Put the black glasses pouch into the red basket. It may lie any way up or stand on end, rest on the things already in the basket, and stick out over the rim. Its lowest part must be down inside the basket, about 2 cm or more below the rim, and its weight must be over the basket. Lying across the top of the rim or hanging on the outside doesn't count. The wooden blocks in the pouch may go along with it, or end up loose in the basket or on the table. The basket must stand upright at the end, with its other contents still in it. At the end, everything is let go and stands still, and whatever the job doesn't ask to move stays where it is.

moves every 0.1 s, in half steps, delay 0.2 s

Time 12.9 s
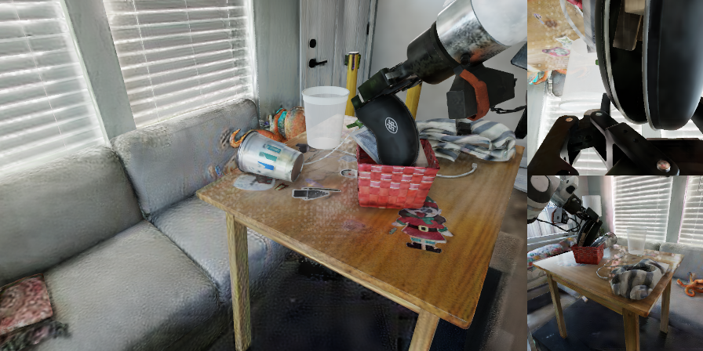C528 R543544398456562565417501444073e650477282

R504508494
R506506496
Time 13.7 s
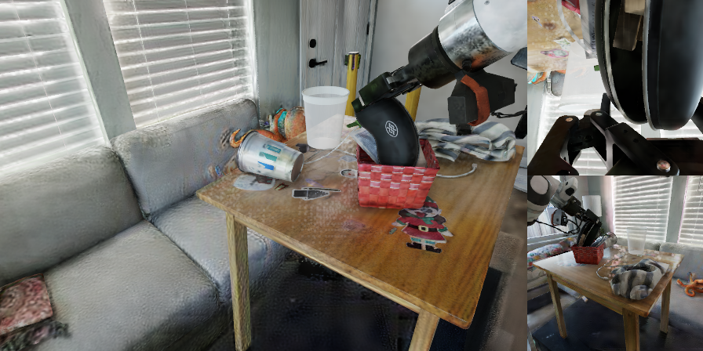C528 R543545398456562565417500444073e650477282

hold
hold
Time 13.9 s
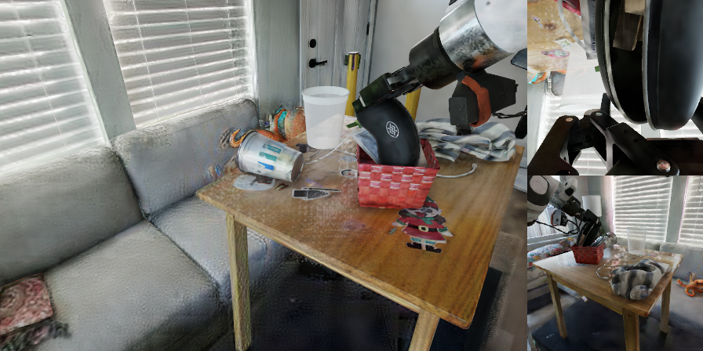C528 R544545397456561565417500444073e650477281

hold
hold
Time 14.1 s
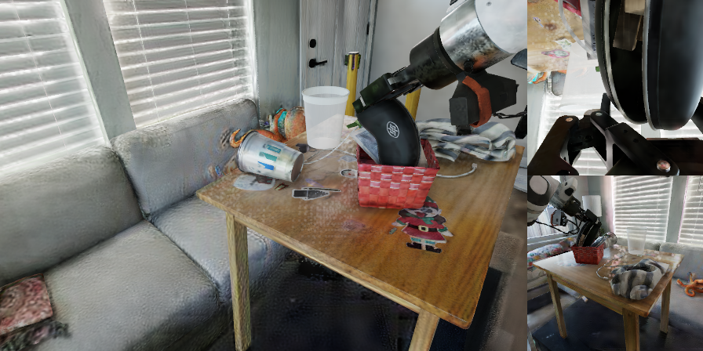C528 R544545397456561565417500444073e650477281

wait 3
R500498502498498500515
R500498502498498500515
R500496502498498500515
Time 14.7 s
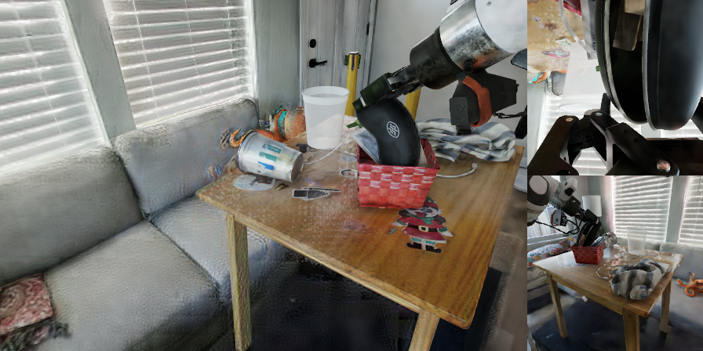C528 R544545397456561565417500444073e650477281

R500498500498498500510
R498496498
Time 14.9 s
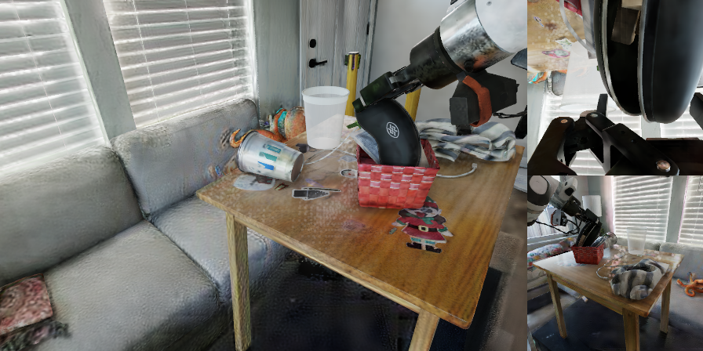C528 R544545398456561566417500444088e650477281

R498494496
R499482492
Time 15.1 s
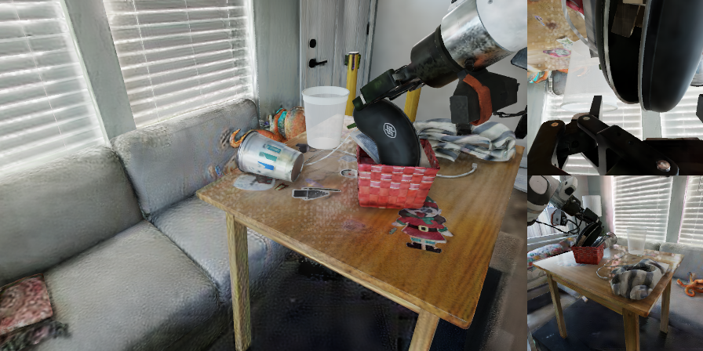C528 R544545398456561566417500444088e650477281

R501472490
R505448484
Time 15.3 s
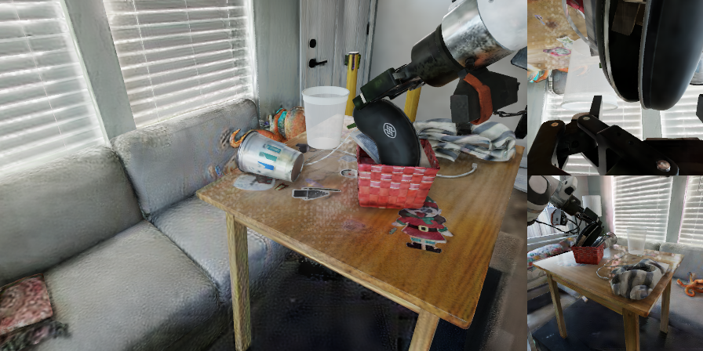C528 R544544398456561566417500444088e651478281

R508430479
R512418475
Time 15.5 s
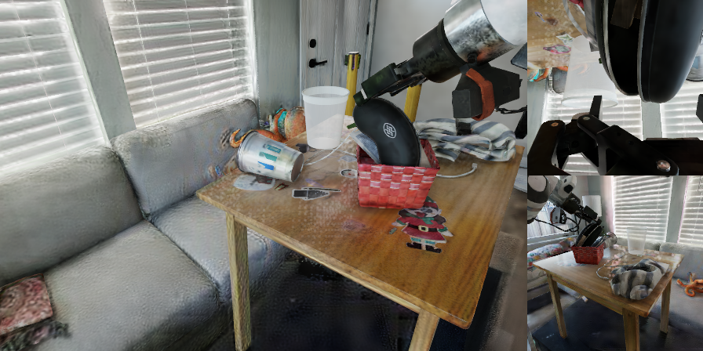C528 R544541397456561566417499444088e653479280

R514416473
R512430477
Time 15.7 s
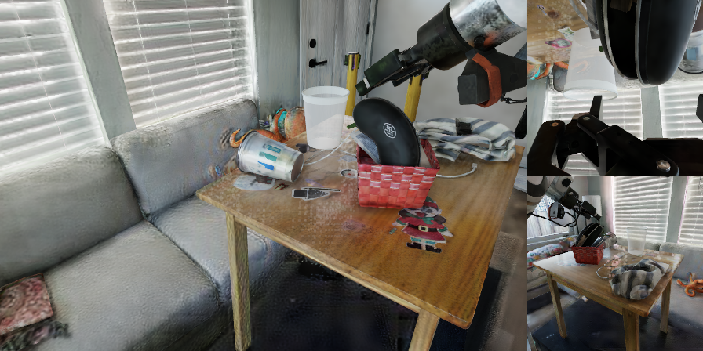C528 R545534396456560566417499445088e658480279

R511446481
R507468485498496496500
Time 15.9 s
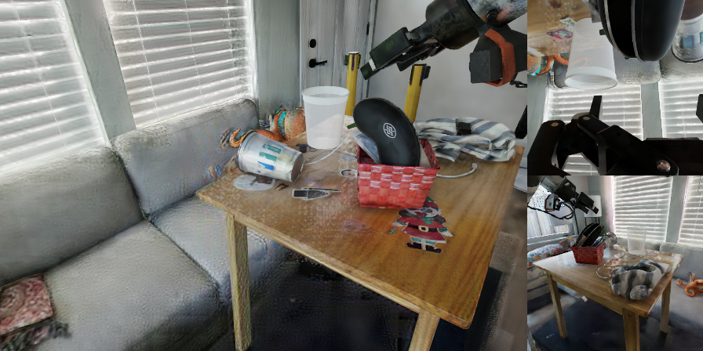C528 R546528394455560566417499445088e662482277

R503482490496496496500
R500492494496496496500
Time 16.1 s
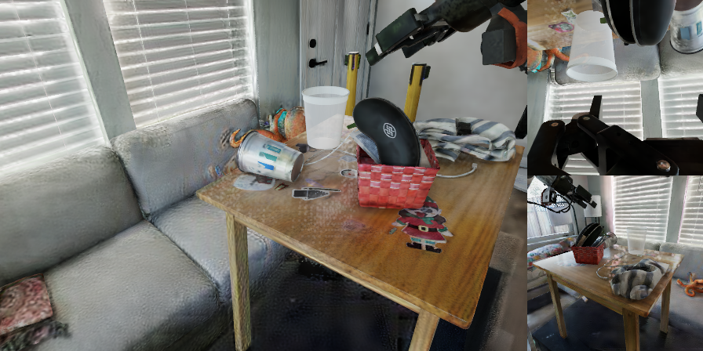C528 R547524393455559567417500445088e664484276

R500496494496496496500
R498500496496494496500
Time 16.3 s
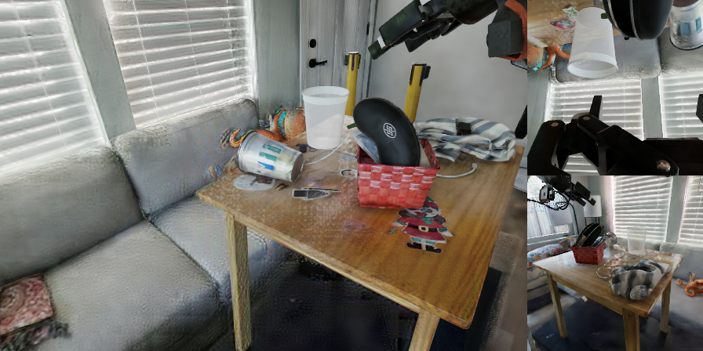C528 R548522393456559567416500445088e665485276

R498502496494494496500e514492521
R496504496494494496500
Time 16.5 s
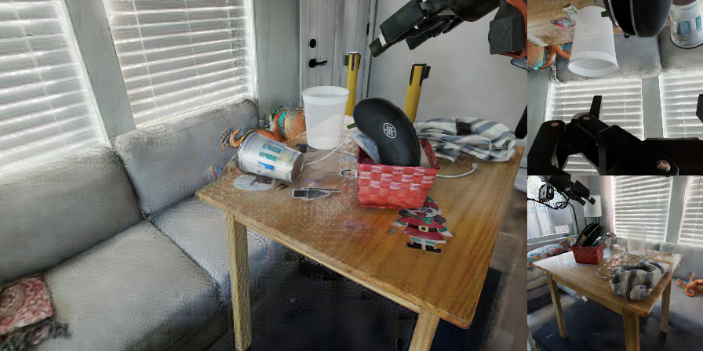C528 R548522393456559567416500445088e665485276

R496506496496494494500
R496506498496496494500
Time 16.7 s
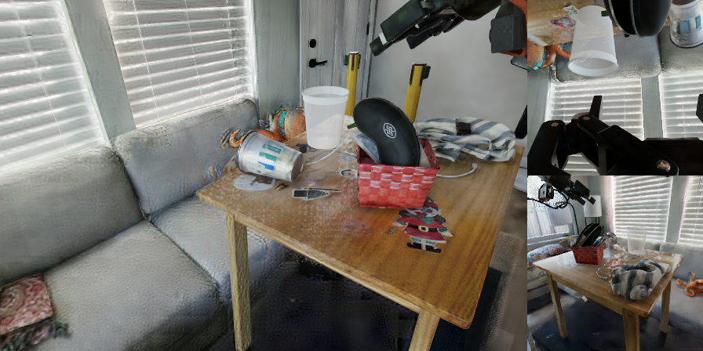C528 R548521393455559567416499445088e666485276

R496506498496496494500
R496504500496496496500
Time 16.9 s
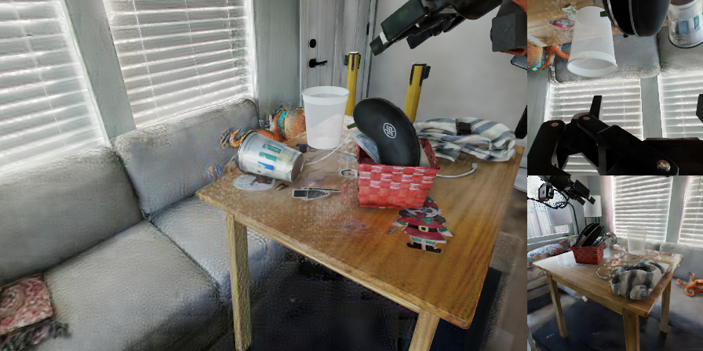C528 R548522392455560567417499445088e666485276

R494504500
R494506502
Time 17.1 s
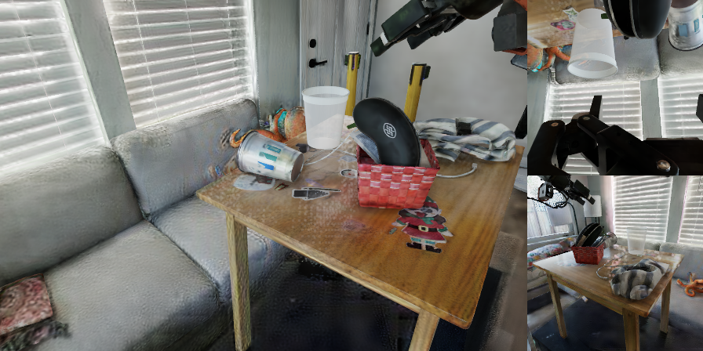C528 R548522392456561566417500444088e667485277

R494506502
R496504502
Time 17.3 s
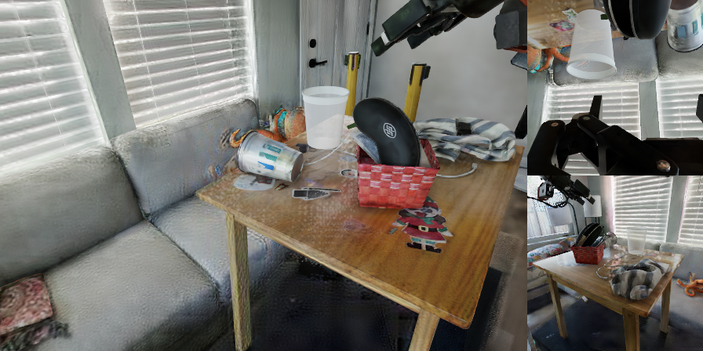C528 R548522392455561565418500443088e667485278

hold
hold
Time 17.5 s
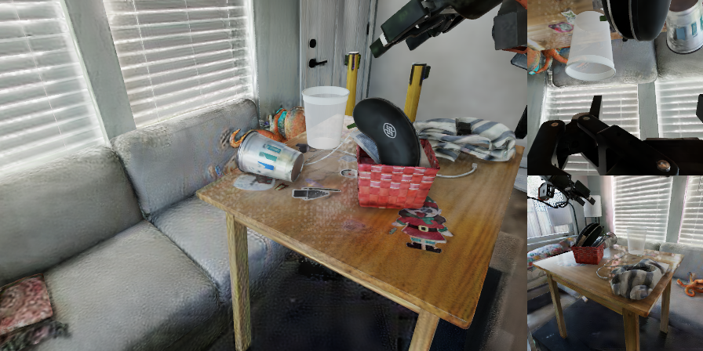C528 R547522392455562565418500443088e667484278

hold
hold
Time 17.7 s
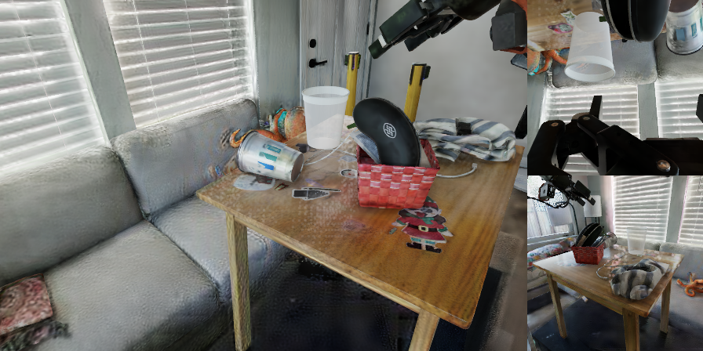C528 R547523392455562564418500443088e667484278

hold
hold
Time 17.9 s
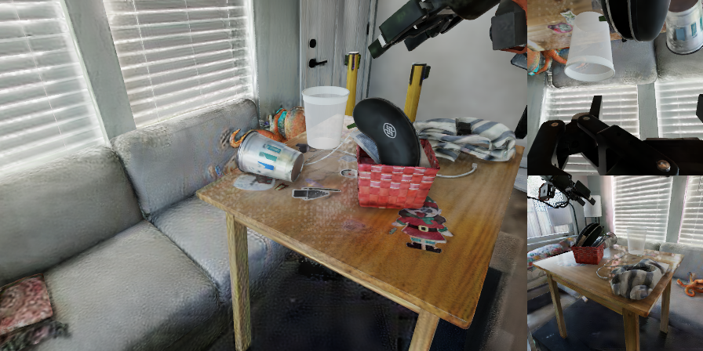C528 R547522392455562564418500443088e667484278

hold
hold
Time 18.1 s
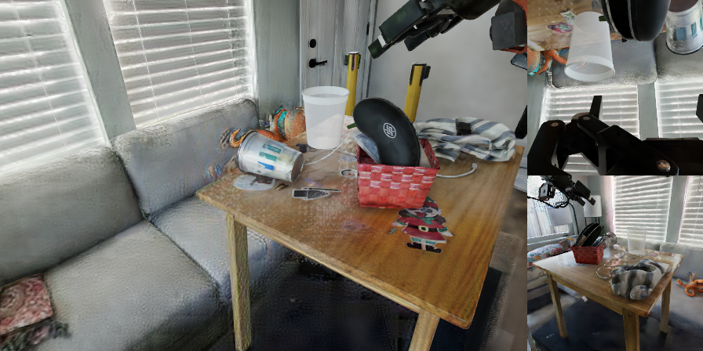C528 R547522392455562564418500443088e667484278

hold
hold
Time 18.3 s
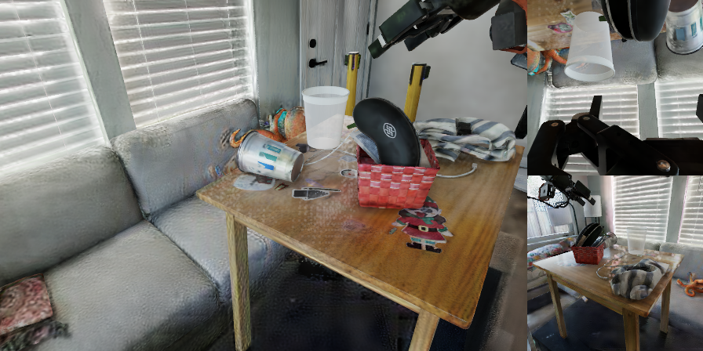C528 R547522392455562564418500443088e667484278

hold
hold
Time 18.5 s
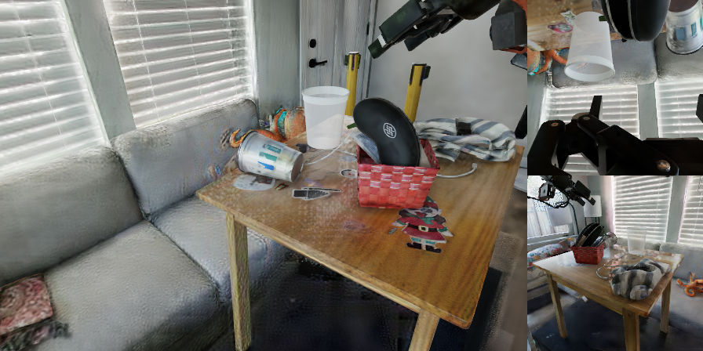C528 R547522392455562564418500443088e667484278

hold
hold
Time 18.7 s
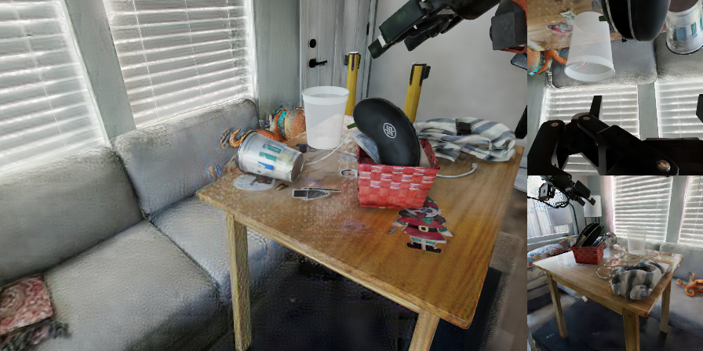C528 R547522392455562564418500443088e667484278

hold
hold
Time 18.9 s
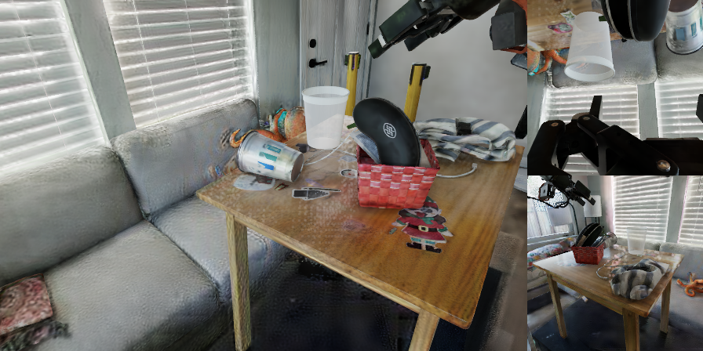C528 R547522392455562564418500443088e667484278

done
